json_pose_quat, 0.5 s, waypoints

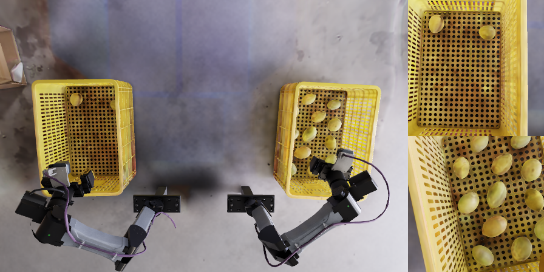R 245 -453 421, 42 -7 -90, -23 -97 -3, 78. L 227 444 505, 51 4 -86, 5 -100 -2, 93. Camera 489 -1 1500, -14 0 -99, 0 -100 0
{"right": {"position": [0.245, -0.453, 0.421], "rotation": [0.010, 0.969, -0.118, 0.218], "gripper": 0.078}, "left": {"position": [0.227, 0.444, 0.505], "rotation": [0.017, -0.964, -0.023, -0.265], "gripper": 0.093}}

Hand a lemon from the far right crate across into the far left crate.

{"right": {"position": [0.333, -0.515, 0.233], "rotation": [0.068, 0.916, -0.350, 0.186], "gripper": 0.077}, "left": {"position": [0.227, 0.445, 0.505]}}
